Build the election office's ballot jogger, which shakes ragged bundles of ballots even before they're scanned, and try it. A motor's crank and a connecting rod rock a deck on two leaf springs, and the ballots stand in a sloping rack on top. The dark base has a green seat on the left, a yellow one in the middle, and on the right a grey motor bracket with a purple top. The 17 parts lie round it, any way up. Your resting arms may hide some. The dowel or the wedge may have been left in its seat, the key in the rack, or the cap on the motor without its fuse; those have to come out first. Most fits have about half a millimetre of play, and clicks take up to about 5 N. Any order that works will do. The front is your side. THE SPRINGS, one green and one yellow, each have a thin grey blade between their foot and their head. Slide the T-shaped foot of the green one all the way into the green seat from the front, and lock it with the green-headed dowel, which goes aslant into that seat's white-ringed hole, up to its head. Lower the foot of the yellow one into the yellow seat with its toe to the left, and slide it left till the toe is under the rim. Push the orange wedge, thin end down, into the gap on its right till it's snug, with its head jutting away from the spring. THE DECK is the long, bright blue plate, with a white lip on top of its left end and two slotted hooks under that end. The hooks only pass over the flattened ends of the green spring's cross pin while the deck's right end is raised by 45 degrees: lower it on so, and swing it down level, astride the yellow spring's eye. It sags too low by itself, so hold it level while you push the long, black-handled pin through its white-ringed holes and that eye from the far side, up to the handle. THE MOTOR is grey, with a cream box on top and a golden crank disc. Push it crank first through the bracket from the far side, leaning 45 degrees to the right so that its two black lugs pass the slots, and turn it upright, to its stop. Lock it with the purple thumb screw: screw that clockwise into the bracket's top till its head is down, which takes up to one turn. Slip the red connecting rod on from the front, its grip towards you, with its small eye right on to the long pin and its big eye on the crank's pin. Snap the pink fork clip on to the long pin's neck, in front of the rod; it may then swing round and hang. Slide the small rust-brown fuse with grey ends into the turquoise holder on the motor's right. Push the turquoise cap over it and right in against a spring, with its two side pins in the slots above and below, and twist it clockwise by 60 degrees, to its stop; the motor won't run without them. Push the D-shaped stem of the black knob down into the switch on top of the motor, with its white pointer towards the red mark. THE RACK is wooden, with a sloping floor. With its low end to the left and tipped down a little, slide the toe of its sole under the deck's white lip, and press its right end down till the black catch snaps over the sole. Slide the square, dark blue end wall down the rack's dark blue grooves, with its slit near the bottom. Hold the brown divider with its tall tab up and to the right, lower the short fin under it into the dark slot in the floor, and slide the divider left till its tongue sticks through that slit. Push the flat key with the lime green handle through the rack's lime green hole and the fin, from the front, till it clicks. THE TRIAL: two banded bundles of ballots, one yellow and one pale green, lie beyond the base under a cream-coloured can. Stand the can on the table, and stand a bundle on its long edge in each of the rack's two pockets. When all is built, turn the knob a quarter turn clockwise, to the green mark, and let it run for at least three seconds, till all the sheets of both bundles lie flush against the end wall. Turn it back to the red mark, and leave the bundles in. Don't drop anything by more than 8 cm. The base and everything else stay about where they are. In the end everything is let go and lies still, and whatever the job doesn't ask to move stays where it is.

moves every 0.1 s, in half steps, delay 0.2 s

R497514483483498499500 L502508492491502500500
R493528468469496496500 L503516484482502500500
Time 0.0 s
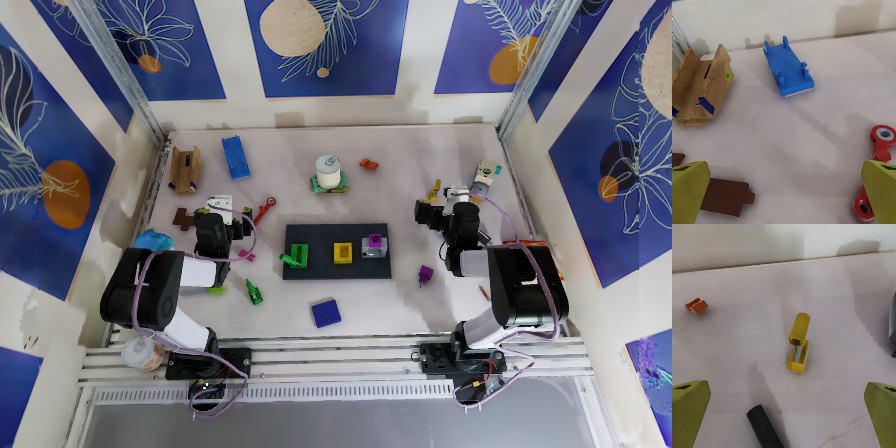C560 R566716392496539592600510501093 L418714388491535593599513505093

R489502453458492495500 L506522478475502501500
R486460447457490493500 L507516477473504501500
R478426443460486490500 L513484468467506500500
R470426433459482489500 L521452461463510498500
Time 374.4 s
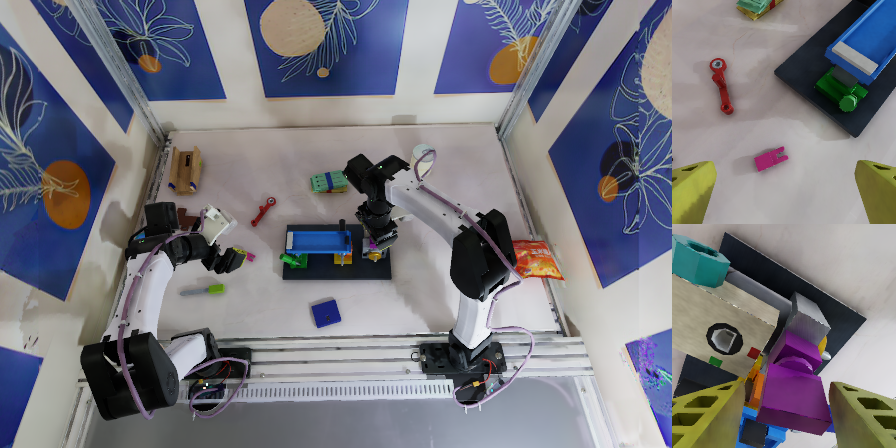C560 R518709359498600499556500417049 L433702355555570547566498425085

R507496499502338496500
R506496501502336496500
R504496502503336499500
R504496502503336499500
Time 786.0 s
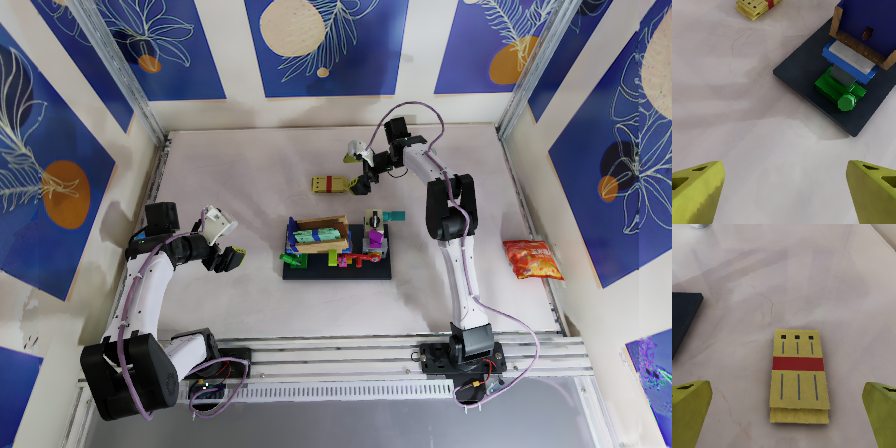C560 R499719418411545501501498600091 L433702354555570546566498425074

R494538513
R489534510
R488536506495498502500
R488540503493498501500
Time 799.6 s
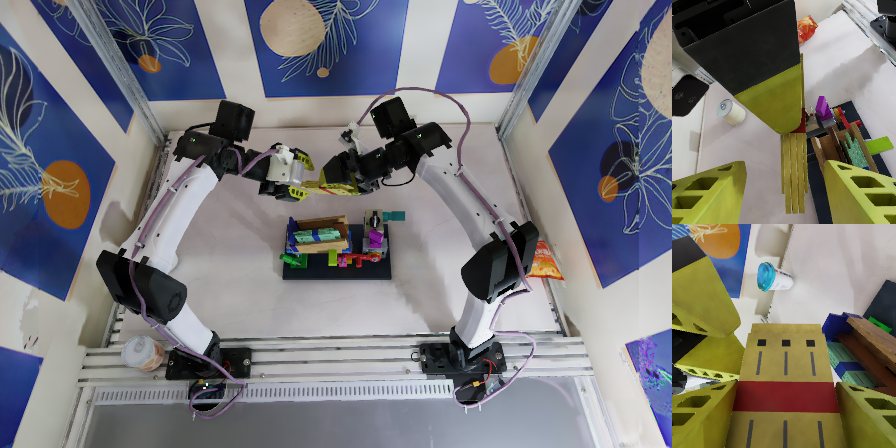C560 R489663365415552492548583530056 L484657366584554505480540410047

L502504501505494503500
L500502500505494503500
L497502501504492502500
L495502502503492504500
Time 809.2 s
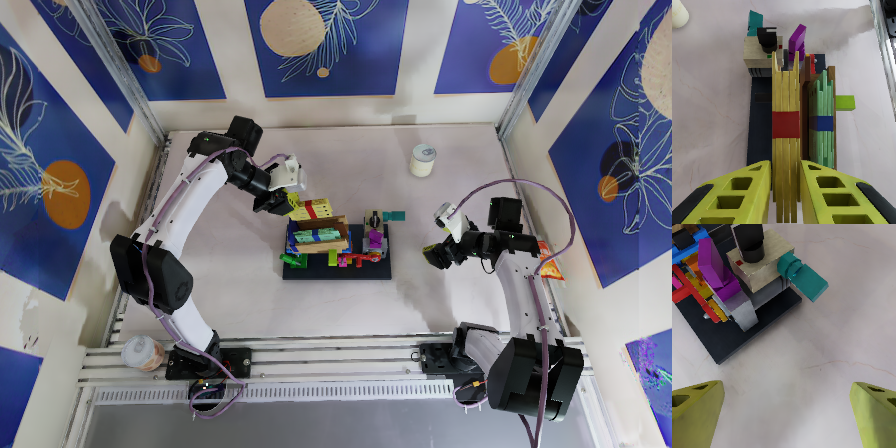C560 R554703354447570548566500575075 L474678365565576498499498400016

hold
L503500504503502499490
L505502504
L506506505504502497490
L507508503
L508514502503502495490
L508518502503502495490
L510522498501502494490
L511518496502502492490
L511514496503502493490
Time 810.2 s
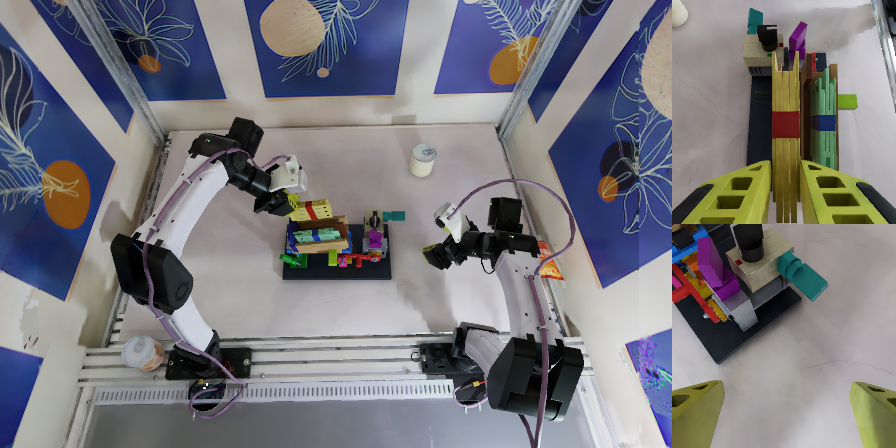C560 R554703354447570548567500575075 L474680365565576498499498400016

L510512494503502493490
L510506494503502493490
L509504491503502493490
L510502489505502494490
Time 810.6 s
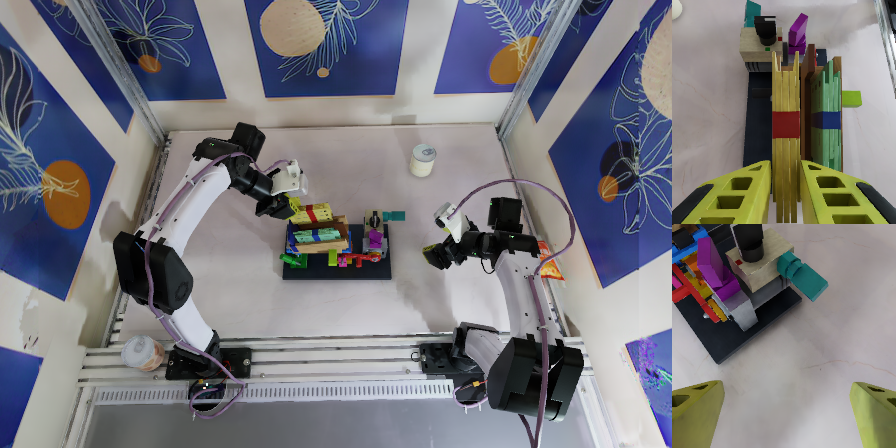C560 R554703354447570548567500575075 L474684365565576497499497400016

L509502486503502493490
L509500486503502493490
L508498488503502493490
L507496490503502493490
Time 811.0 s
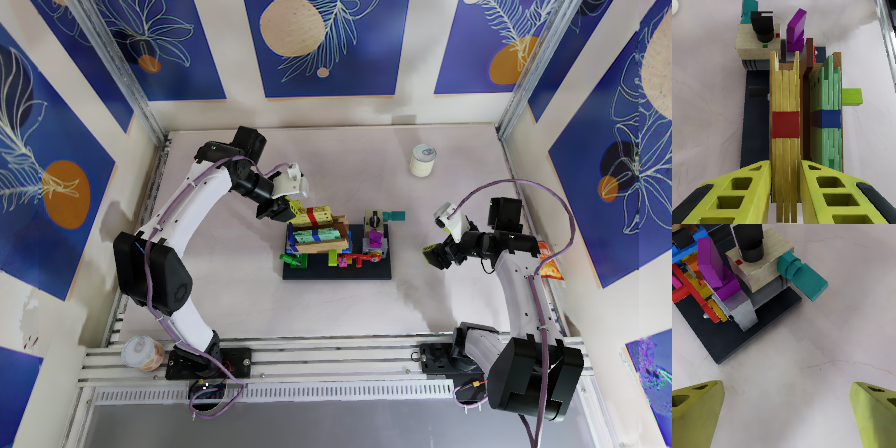C560 R554703354447570548567500575075 L475685364565576496498497400016

L507494490503500493490
L508494493503500495490
L509494491503502495490
L508492493503502495490
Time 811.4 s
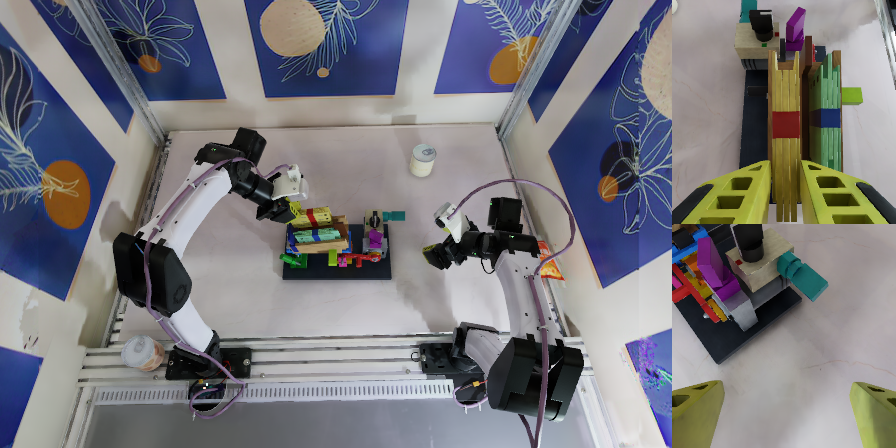C560 R554703354447570548567500575075 L475686364565576497498497400016

L506494492503500495490
L504496495
L503498499
hold
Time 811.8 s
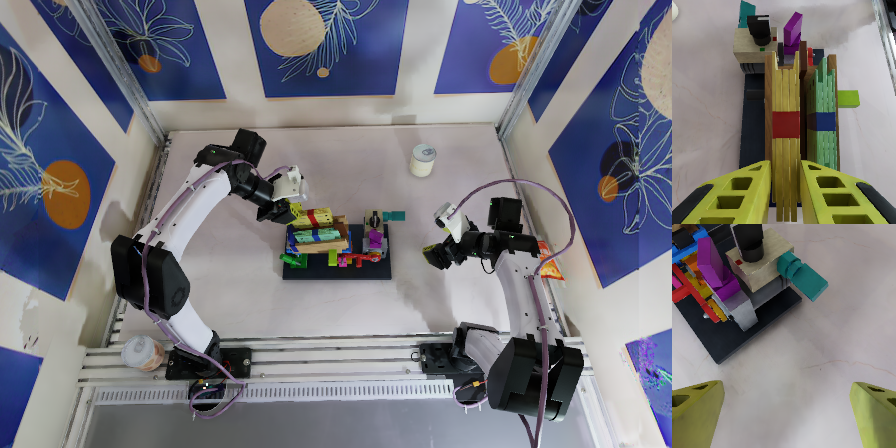C560 R554703354447570548567500575075 L475685363566575497498498400016

hold
hold
hold
hold
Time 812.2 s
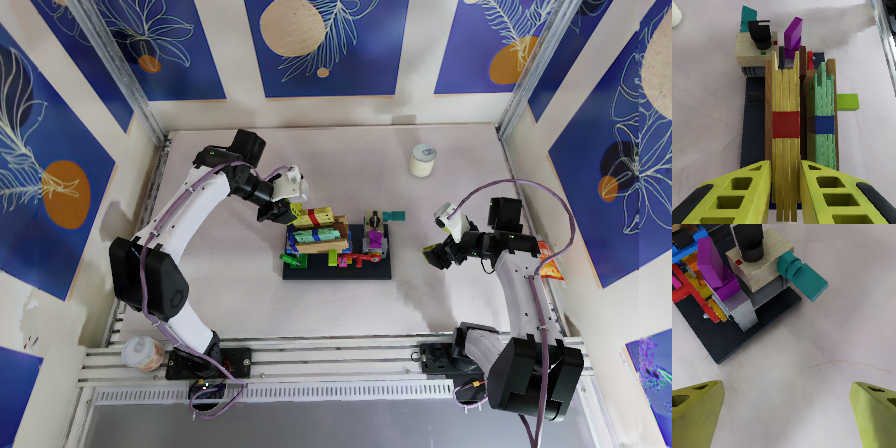C560 R554703354447570548567500575075 L476685363567574498498499400016

L499504502
L501504503
L503508504
L505512504
L505518504502500501490
L505522503
L505522504
L506516507
L506518510
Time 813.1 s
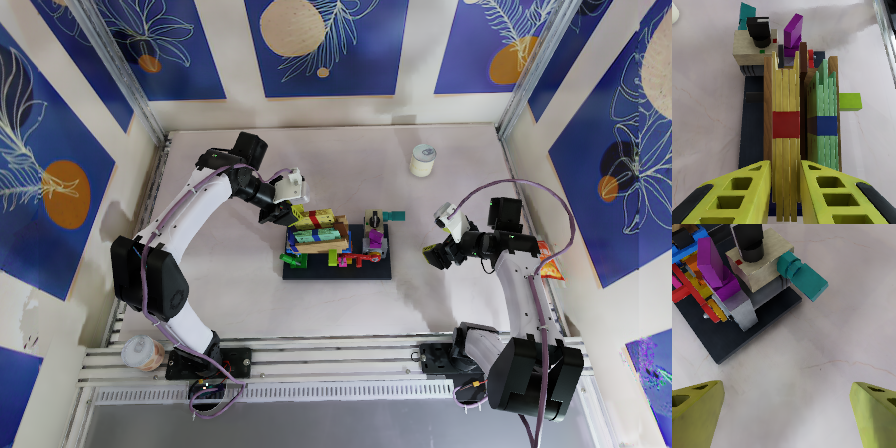C560 R554703354447570548567500575075 L476687363567574498498499400016

L507522508
L506528510
L506528510
L504524511
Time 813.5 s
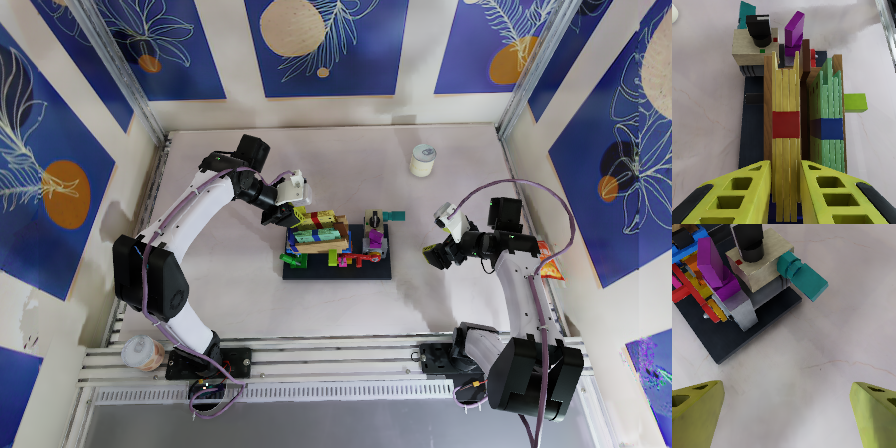C560 R554703354447570548567500575075 L477689363567574498498499400016

L502526510
L503528508
L501528507
L502526505
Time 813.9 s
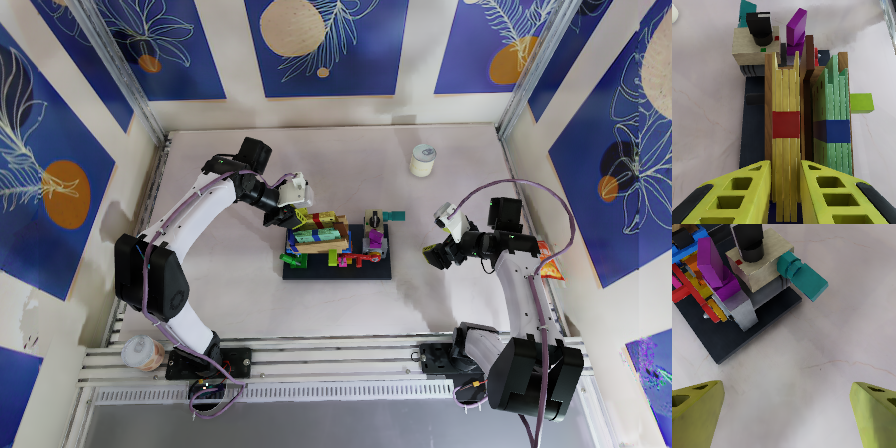C560 R554703354447570548567500575075 L478691364568574499498500400016

L502526505
L501526503497498505490
L499522502497500505490
L498518504
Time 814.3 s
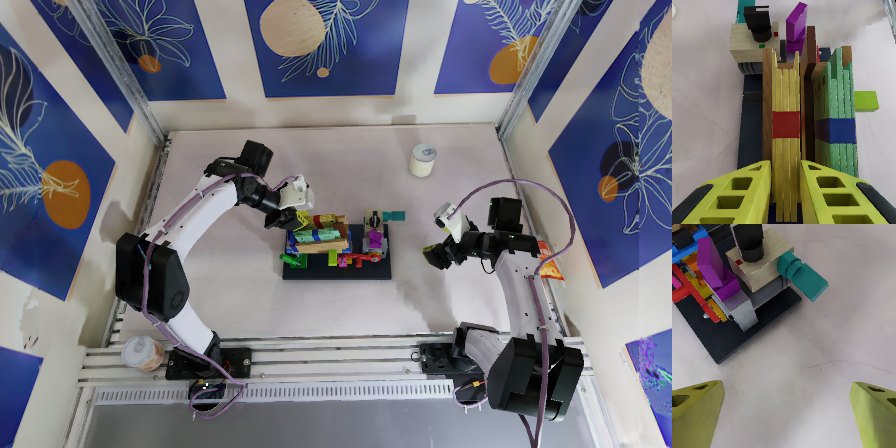C560 R554703354447570548567500575075 L478693364568574499498500400016

L497516505
L497516505
L497516505
L497516505
L497516505
L497514505
L497510505
L496510505
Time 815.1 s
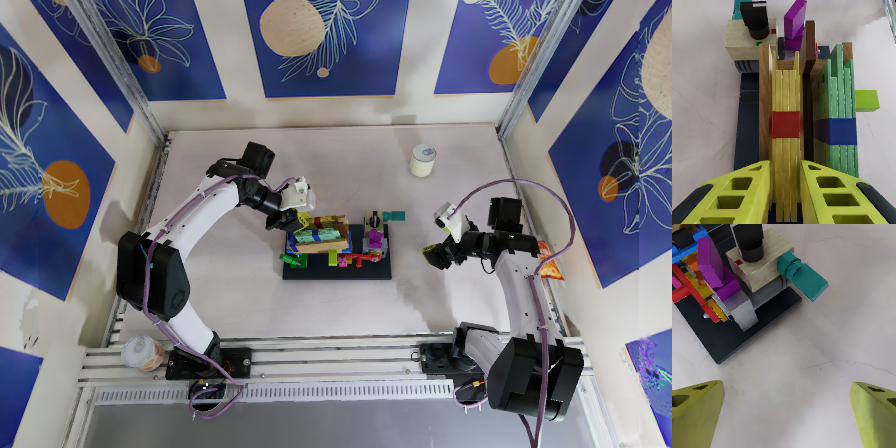C560 R554703354447570548567500575075 L479694363567574498498499400016

L497510505
L497510505
L498510504
L496510503
L496510503
L496510503
L496510503
L496510503
L496506503499498502514
L499504502499500502512
L496502500497500501511
L491498491
L483484485
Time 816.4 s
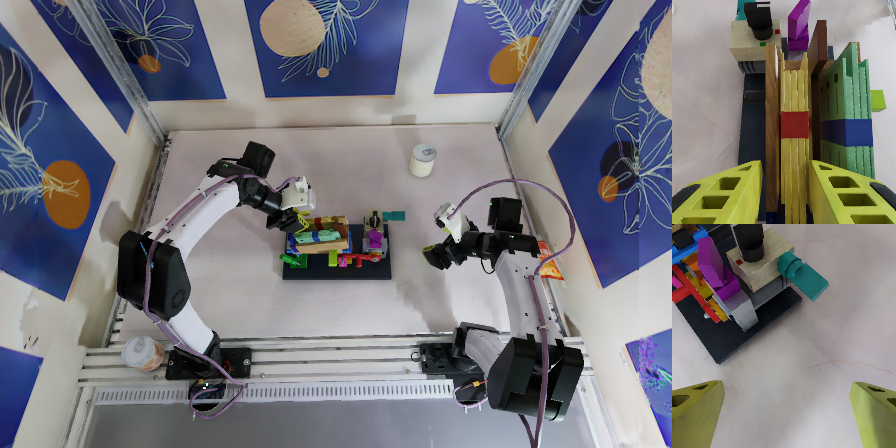C560 R554703354447570548567500575075 L479695365567574499498500400027

L476472480496502500500
L466456479
L458442482
L461432493503500495500
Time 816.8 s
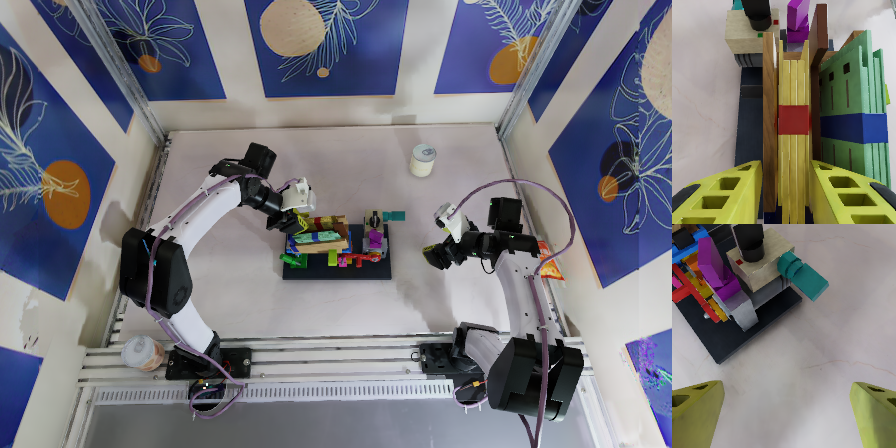C560 R554703354447570548567500575075 L478697364566575497497498400027

L468434498505500494500
L482446491503500493500
L488454488502502492500
L493460486502502492500
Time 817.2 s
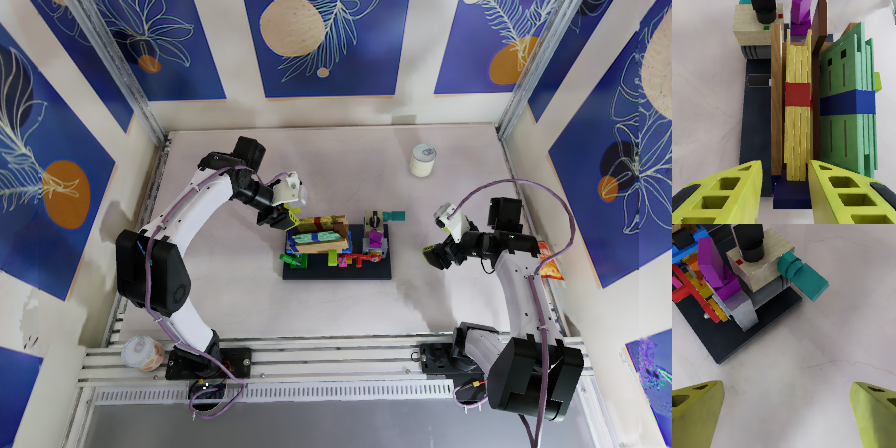C560 R554703354447570548567500575075 L473693366565576498499498400027

L493460486502502492500
L495460487502500492500
L495460487502500492500
L499462488502500492500
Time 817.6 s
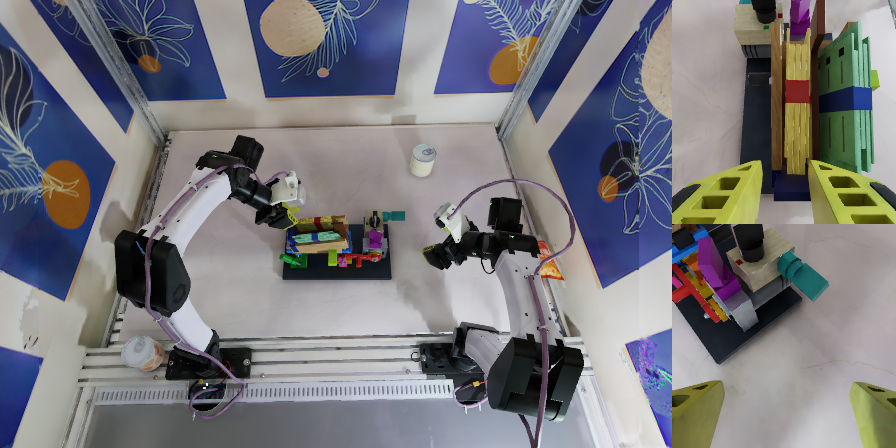C560 R554703354447570548567500575075 L472692365565576498498498400027

L501466489503502493500
L502474492503502495500
L503486495
hold
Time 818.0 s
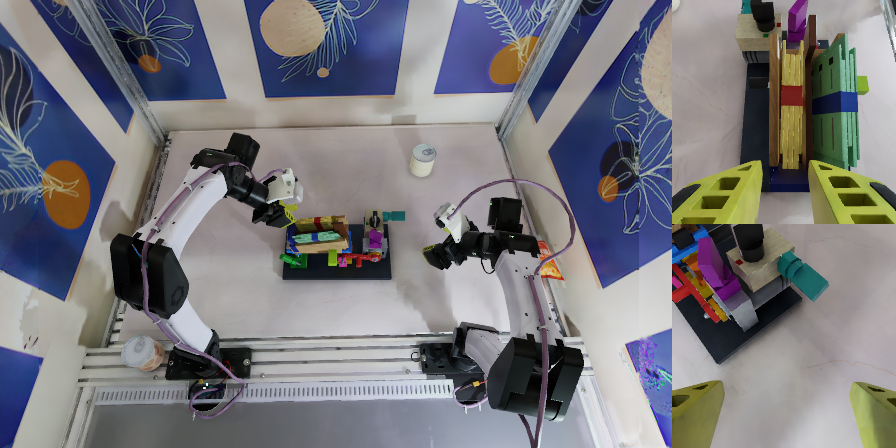C560 R554703354447570548567500575075 L472688364566575498498499400027

hold
L499504502
L499504502
L499504502
L499504502
L499504502
L499504502
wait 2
L504504500502500501540
L510504498502500501540
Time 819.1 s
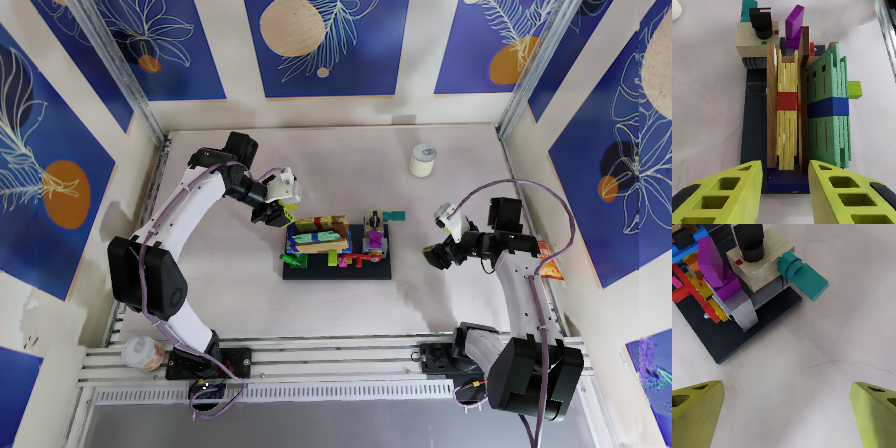C560 R554703354447570548566500575075 L472687364567574498498499400027

L516506494502500501531
L520508492500498500511
L527510486500498500506
L529512481
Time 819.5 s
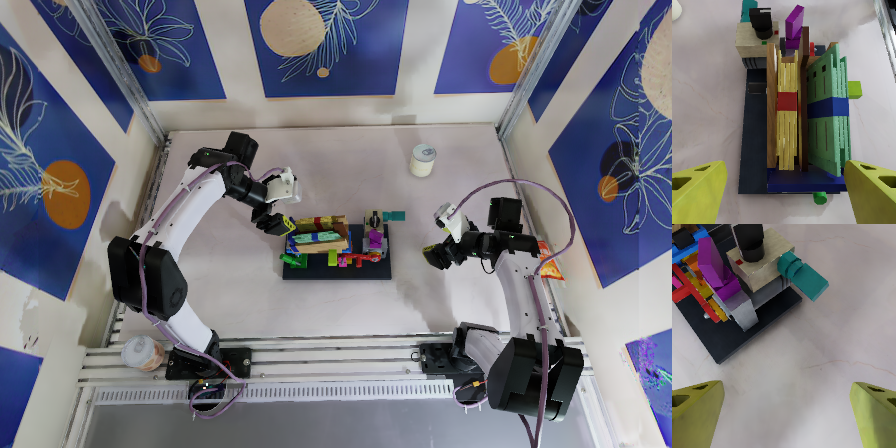C560 R554703354447570548566500575075 L472687364567574498498499400074

L529512481
L526510482
L524512487504496502500
L522516491504496502500
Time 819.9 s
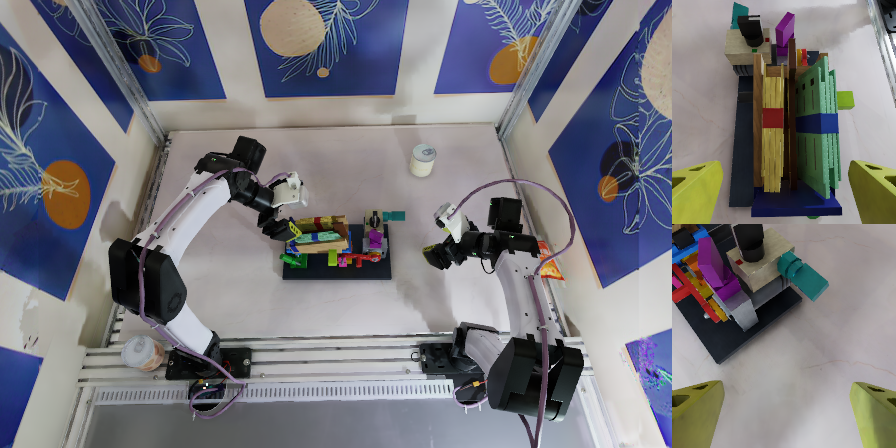C560 R554703354447570548566500575075 L476688361568573496497498400077

L520522496504496502500
L516524499505496503500
L514526502505496503500
L514526502505496503500
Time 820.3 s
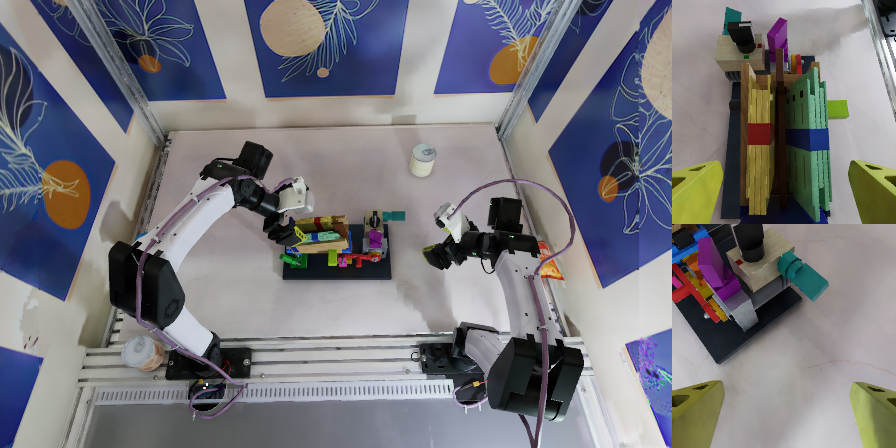C560 R554703354447570548566500575075 L479689358568573496496498400077

L514526502504496502500
L513526502
L510524502
L507520503503498504500
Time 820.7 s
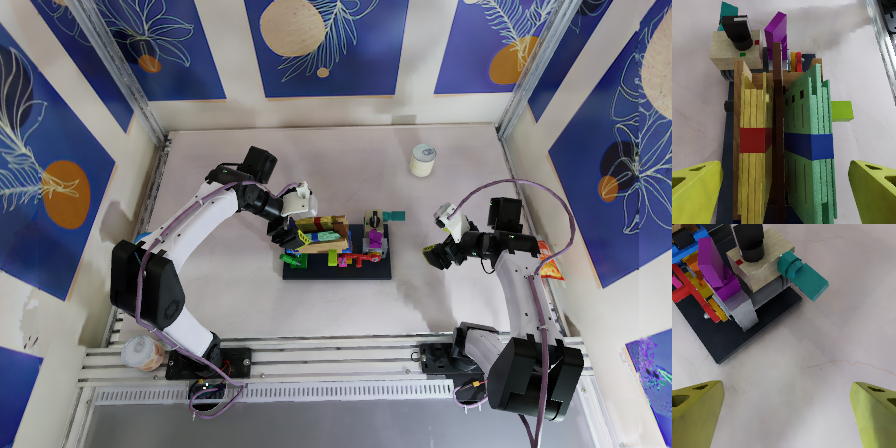C560 R554703354447570548566500575075 L481692358568573496496498400077

L505516509
L500514513502496505500
L501514516
L501514521
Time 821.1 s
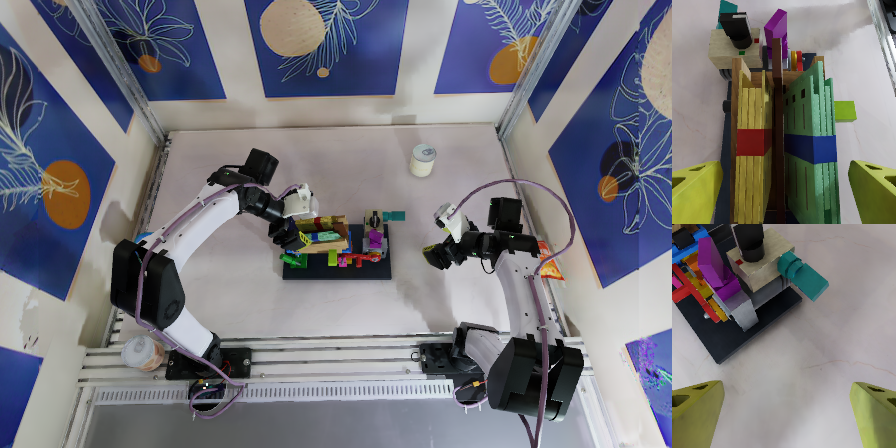C560 R554703354447570548566500575075 L481694358568573496496498400077

L502514523
L503514526
L503514526
L502512528
L501512527
L500512524
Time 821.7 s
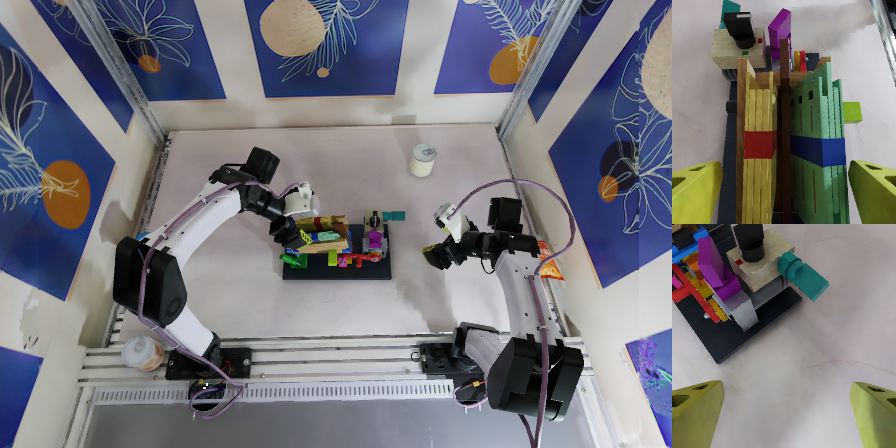C560 R554703354447570548566500575075 L481694359568573496497498400077

L498514519
L498514514
L496510509
L494508504497498505500
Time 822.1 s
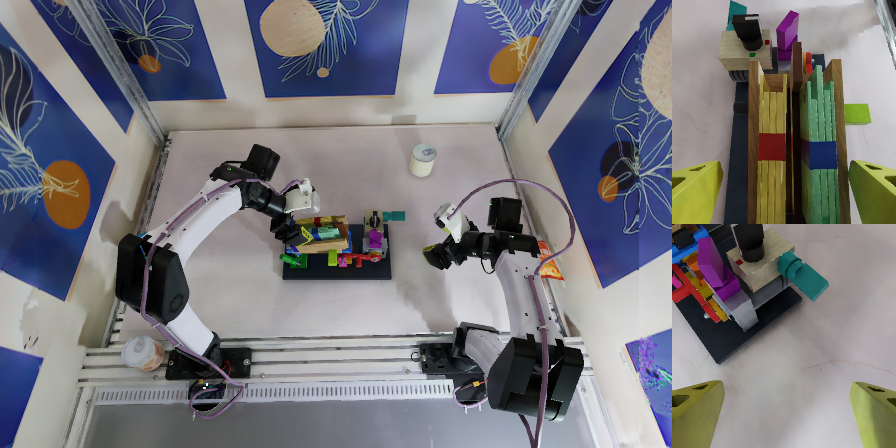C560 R554703354447570548566500575075 L482693361568573497497499400077

L489500499497500505500
L484490497497500505500
L479478497
L477470498
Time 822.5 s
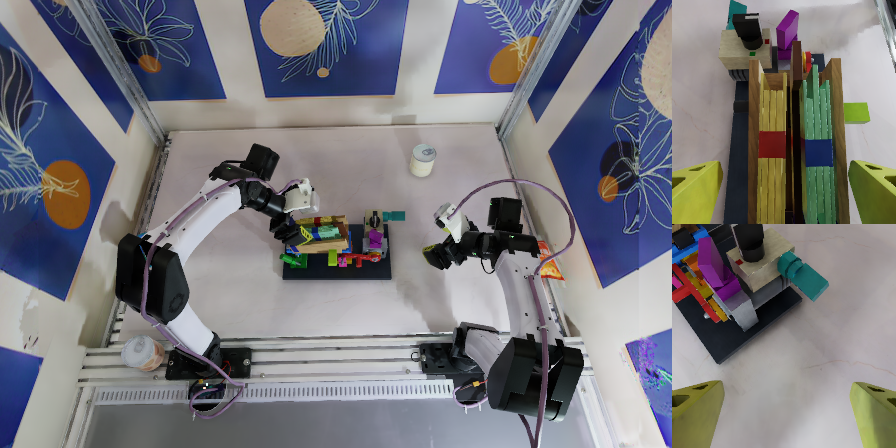C560 R554703354447570548566500575075 L481693361568573497497498400077

L480468504
L486472507504500502500
L492484503
L496498498
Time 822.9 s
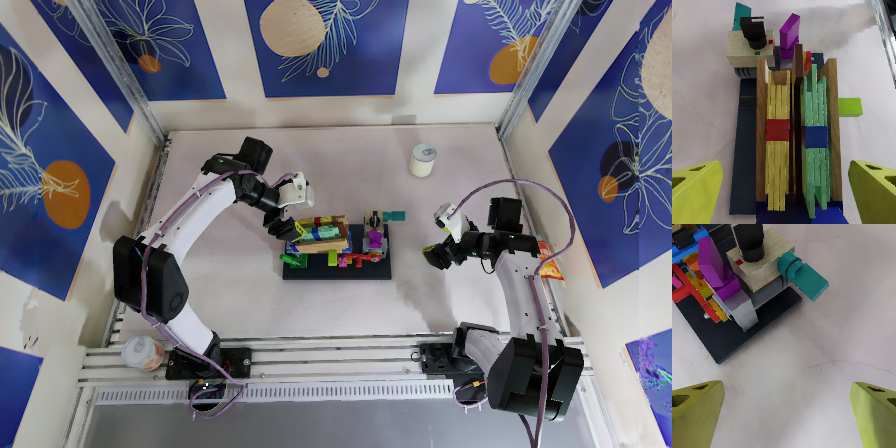C560 R554703354447570548566500575075 L478688362568574498498499400077

hold
hold
hold
R497502501496498494471
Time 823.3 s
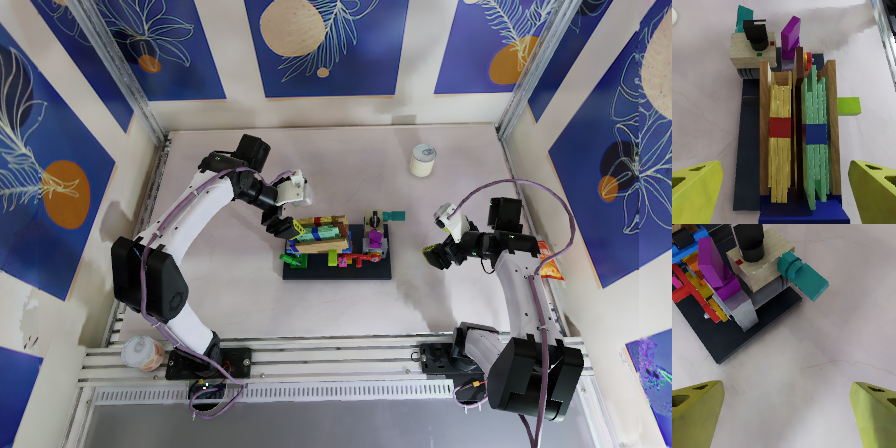C560 R554703354447570548566500575075 L478687362567574498498499400077

R493502501490496489471
R481496507484486482484
R478486518482480474500
R471474528484474468500
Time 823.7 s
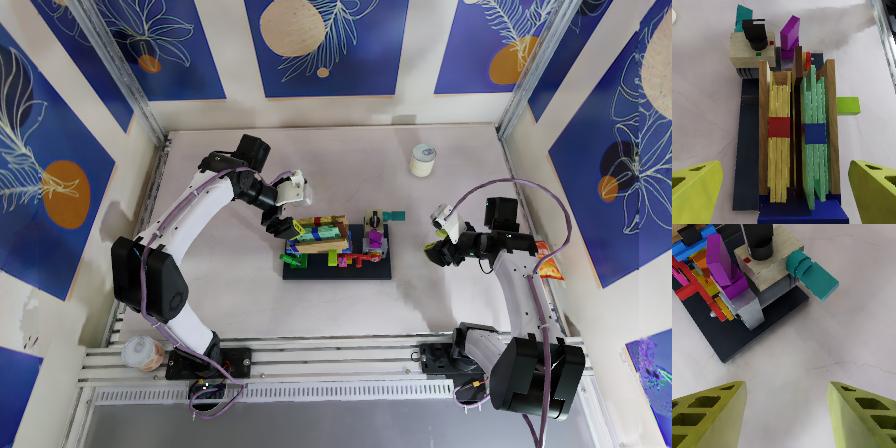C560 R552704353446572543564502577047 L478687362567574497497499400077

R467474528486470464500
R466476526485466462500
R468478525485464462500
R472478522485464462500
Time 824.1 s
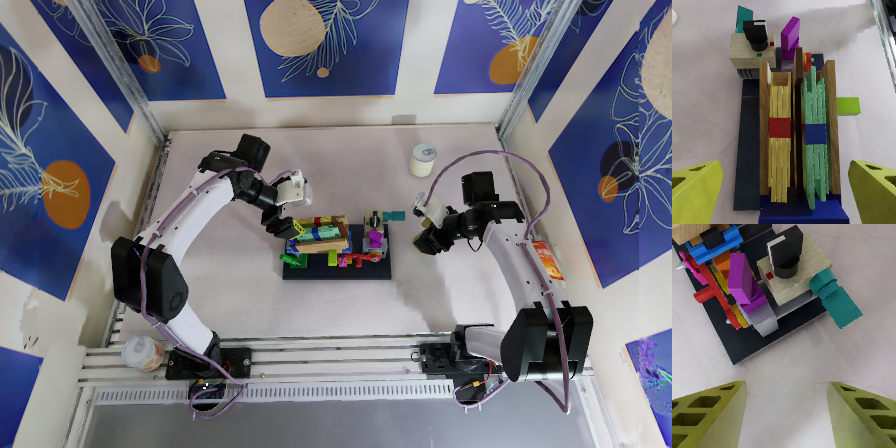C560 R544700357448581528550502586047 L478687362567574498497499400077

R474478518486462460500
R475480515486460460500
R477480516486460460500
R478482518488460461500
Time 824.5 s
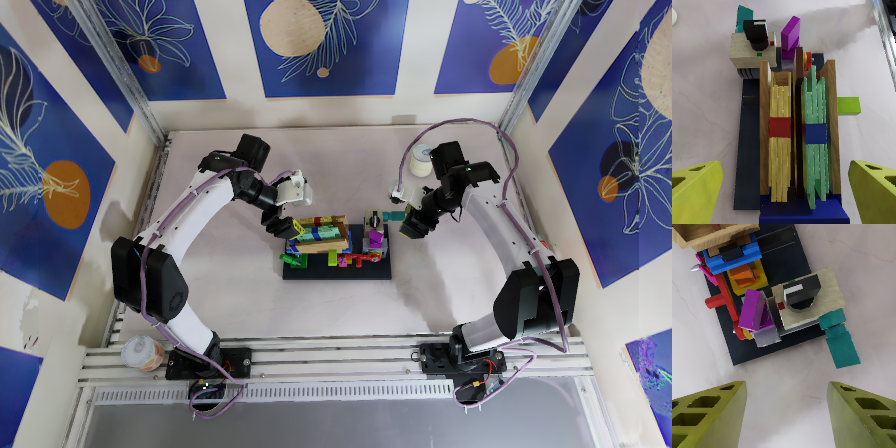C560 R535695363456589513532501595047 L477687362567574498497499400077

R478482518489460462500
R494490508492472470500
R498500508494478475500
R500506509497484479500
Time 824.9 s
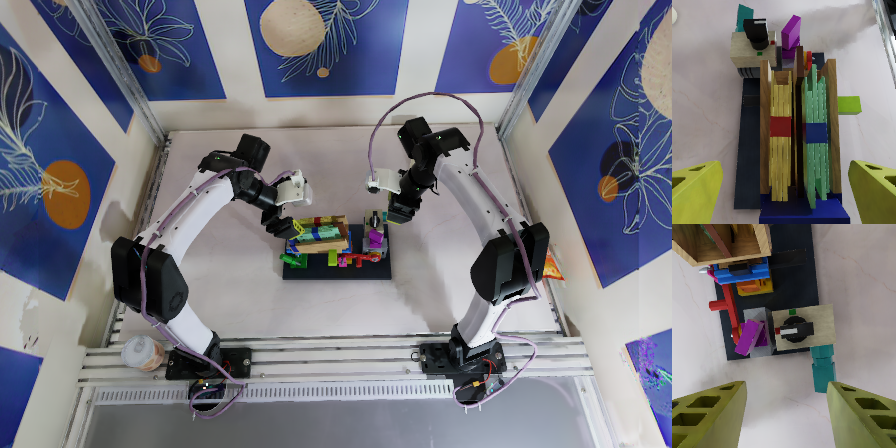C560 R527691369467594503512501599047 L477687362567574498498499400077

R492506521500484482500
R495508515501488485500
R499514511500492487500
R503518508501496489500
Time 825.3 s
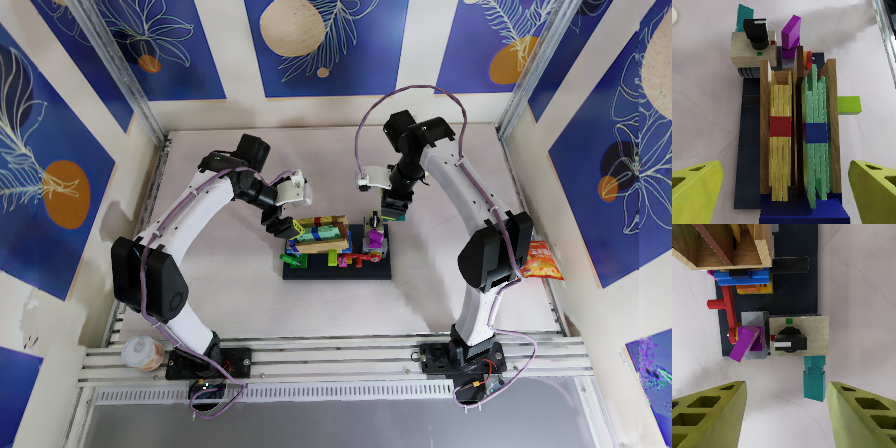C560 R523690371472596500504501600047 L477687362567574498498499400077

R501520512502496492500
R499522515502496492500
R499524515502498492500
R500528513502498492500
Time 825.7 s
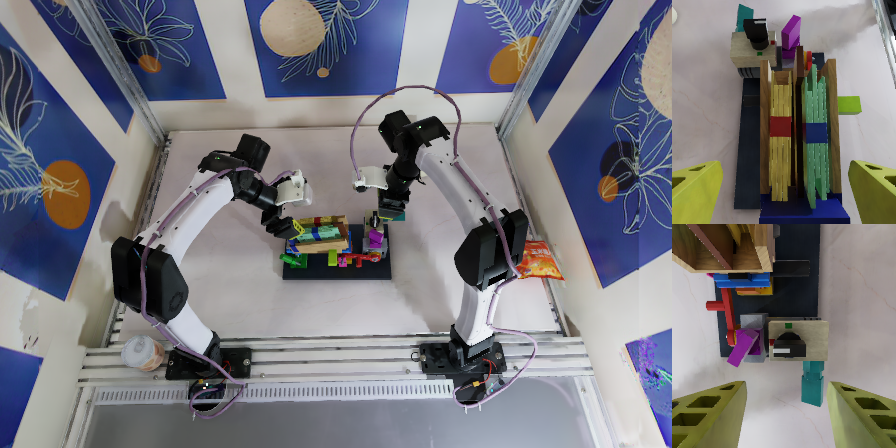C560 R522691371473596499502501600047 L477687362567574498498499400077

R502530510500498491500
R506532507500498491500
R505526509500498491500
R504522511502498492500
